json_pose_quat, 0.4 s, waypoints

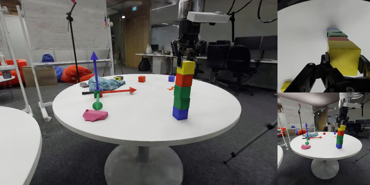R 519 146 235, -3 0 -100, 43 90 -2, 51. Camera 236 660 308, 70 -64 -32, -67 -74 0
{"arm": {"position": [0.519, 0.146, 0.235], "rotation": [0.012, -0.223, -0.975, 0.005], "gripper": 0.051}}

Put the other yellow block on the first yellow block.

{"arm": {"position": [0.522, 0.146, 0.234], "rotation": [0.000, -0.218, -0.976, -0.001], "gripper": 0.089}}
